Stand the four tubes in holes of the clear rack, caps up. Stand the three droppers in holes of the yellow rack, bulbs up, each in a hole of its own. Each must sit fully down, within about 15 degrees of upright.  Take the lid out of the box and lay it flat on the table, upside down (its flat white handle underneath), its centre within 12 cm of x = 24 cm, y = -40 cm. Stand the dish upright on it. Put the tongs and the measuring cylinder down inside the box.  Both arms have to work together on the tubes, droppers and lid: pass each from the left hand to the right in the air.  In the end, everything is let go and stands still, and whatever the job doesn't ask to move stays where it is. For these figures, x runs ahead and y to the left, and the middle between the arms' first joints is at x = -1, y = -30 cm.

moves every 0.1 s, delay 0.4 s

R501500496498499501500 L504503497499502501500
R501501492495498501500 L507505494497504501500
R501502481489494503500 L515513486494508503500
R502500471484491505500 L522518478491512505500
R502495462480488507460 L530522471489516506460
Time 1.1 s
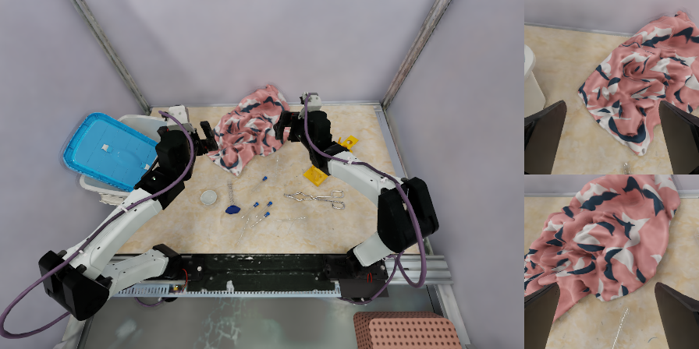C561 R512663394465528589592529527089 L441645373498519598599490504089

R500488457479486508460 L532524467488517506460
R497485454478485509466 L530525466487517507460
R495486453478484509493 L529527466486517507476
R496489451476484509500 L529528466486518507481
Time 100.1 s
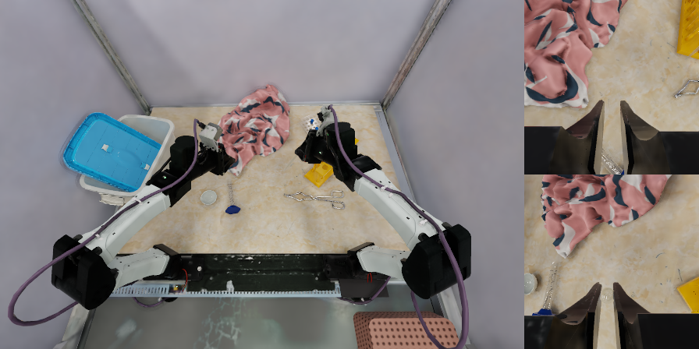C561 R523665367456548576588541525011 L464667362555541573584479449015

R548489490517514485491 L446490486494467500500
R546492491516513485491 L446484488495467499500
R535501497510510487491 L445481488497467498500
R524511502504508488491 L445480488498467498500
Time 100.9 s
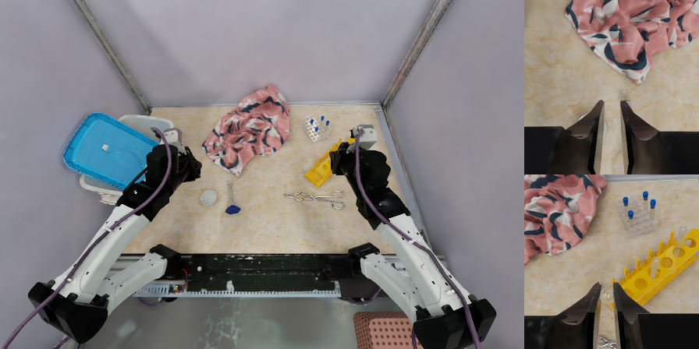C561 R548656359486527595598513511011 L436663355508550586597477504015

R502508502 L445488483499468500500
R502507502 L446487482499468500500
R502507502 L447487482499468500500
R502507502 L448487482499468500500
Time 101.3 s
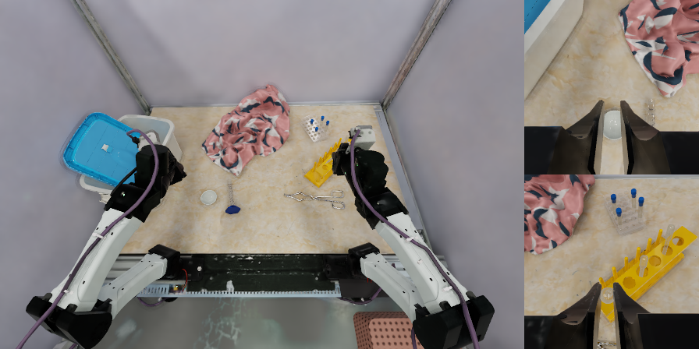C561 R550658360489529595599508509011 L421661351483554583592478533015

R502507502 L448488482498469501500
R502505501 L449490481498469501500
R501501501 L449490481497469501500
L450490481498469501500
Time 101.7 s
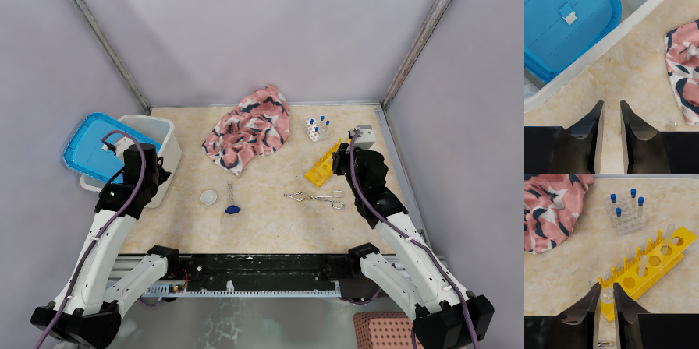C561 R550659360490529595599508509011 L406660347460556573578479559015

L450490482498470501500
L451490482499472502500
L454496488499477502500
L458500495500483502500
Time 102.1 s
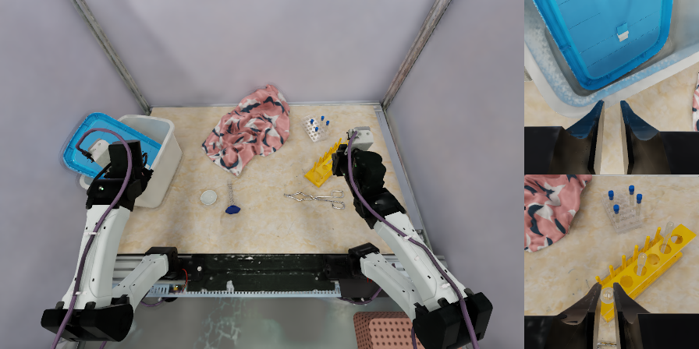C561 R550661360490529595599506508011 L391659343441558556558482579015

L471500500501490502500
L476501507502495503500
L482504510502500502500
L482509511
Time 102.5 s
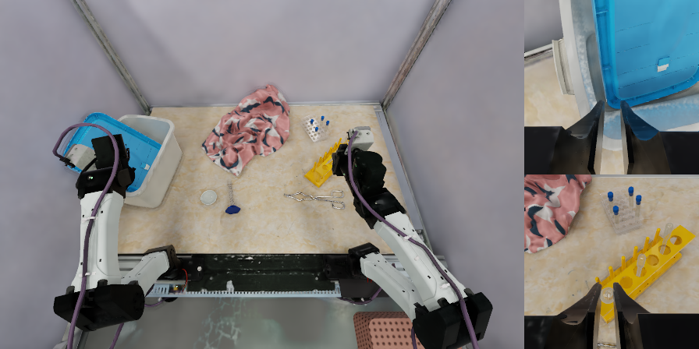C561 R550660360491529595599506508011 L377660339429561536535486592015

L483512509
L489508508
L491505508
L492504507
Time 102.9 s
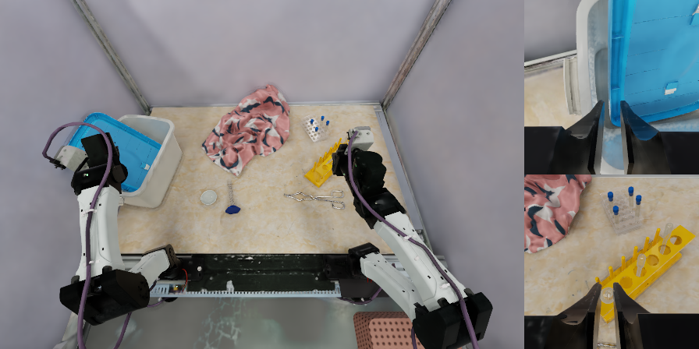C561 R550660360491529595599506508011 L370660339426559532529485595015

L491505506
L491507505
L492507505
L493506504
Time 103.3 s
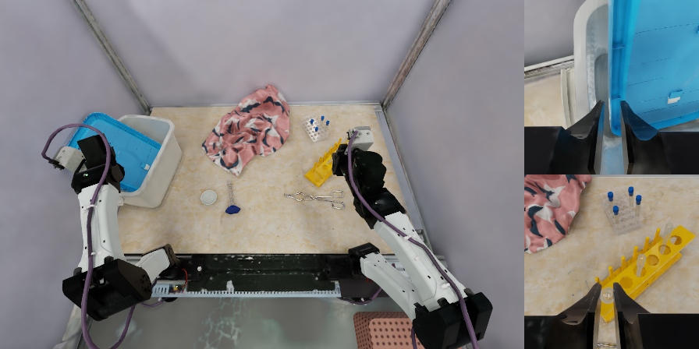C561 R550660360491529595599506508011 L366663341426559532529485595015

L495504504
L496502503
L497502502
L497502501
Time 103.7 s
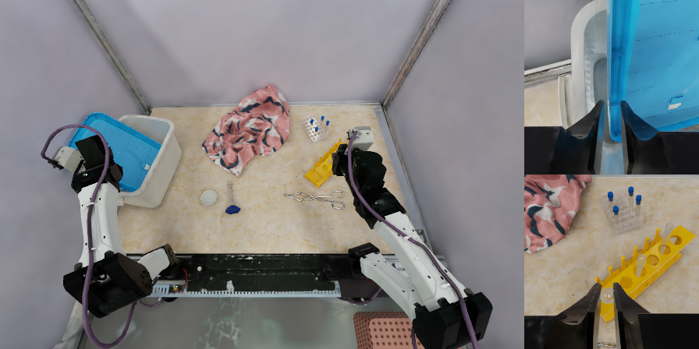C561 R550660360491529595599506508011 L364665342426559532529485595015

L498502500
L498502500
L499502500
hold
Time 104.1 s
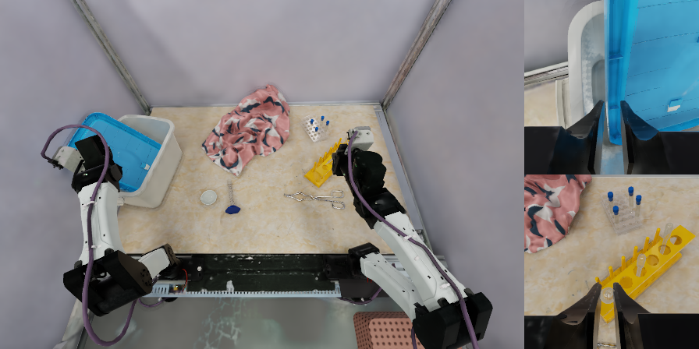C561 R550660360491529595599506508011 L363666343426559533530485594015

hold
hold
hold
R501501499 L498503501498498500500
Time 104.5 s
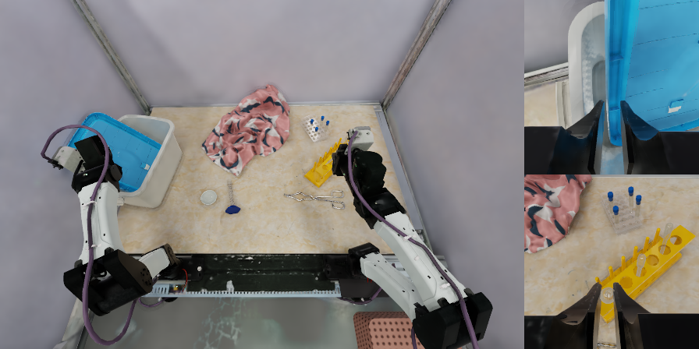C561 R550660360491529595599506508011 L363666343426559533530485594015

R502503498 L497505503497496500500
R502504497 L493509504494493499500
R502505496 L490508503493490499500
R500507496499500500491 L491500501495490500500
R500510498498499499491 L493491500499492502500
R497521502493499498491 L496486498501494503500
R497531507489499497491 L497485498502495503500
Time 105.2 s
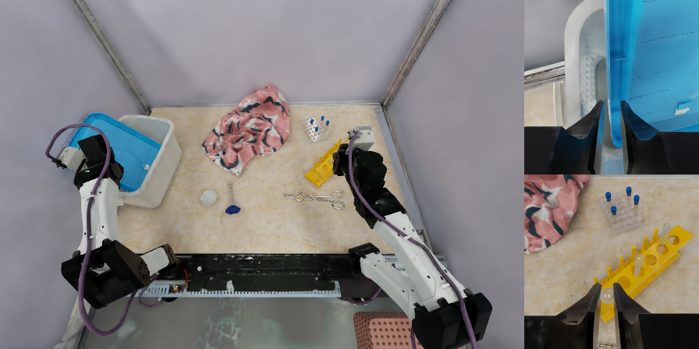C561 R551660360491529595600506507011 L362670344427562529529489595015

R494543512485499496491 L497486498502496503500
R494545515483499495491 L495487498502495502500
R493540516485499495491 L492493499500495501500
R493532517487499496491 L490501499498495500500
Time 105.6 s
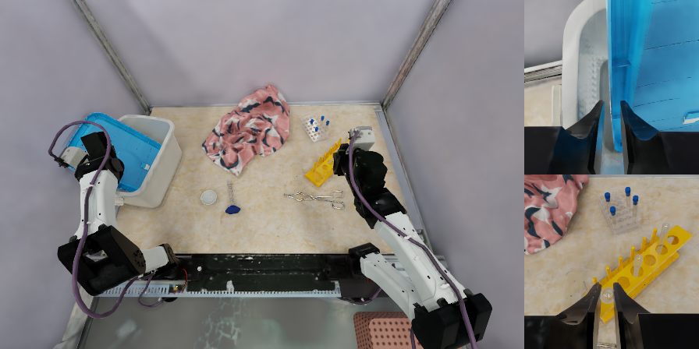C561 R551661361492530595600506507011 L360673344427565521523494597015

R494522514491499497491 L488508499495495499500
R496515512494500498491 L487511499494495498500
R497507508497500499491 L487507499496495499500
R497501506 L489503499498496499500
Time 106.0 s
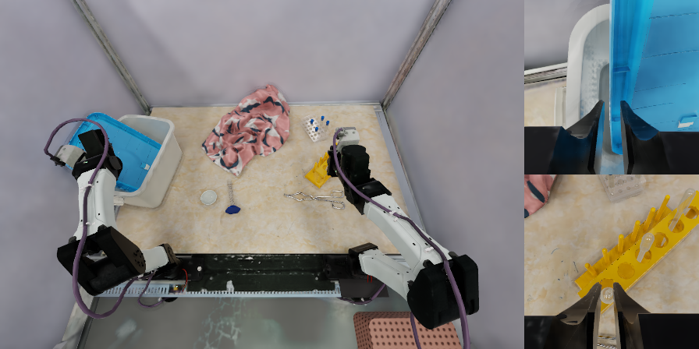C561 R550678365494549587600502506011 L359671345425563520521493598015

R498497505500500500517 L493501498499497500500
R498495504501500500517 L495499498
R499494504501500500515 L496498498
R498495502 L496498498
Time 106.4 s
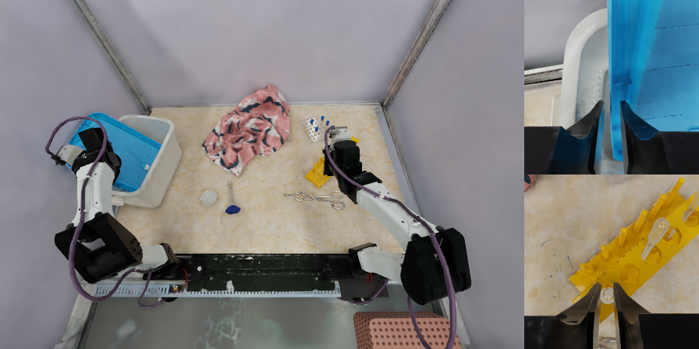C561 R549685368495557582600500506011 L356674345426566515518498598015

R498490496 L496498498
R497485491501499500500 L496498498
R498475482 L497499499
R499464475 L498500499
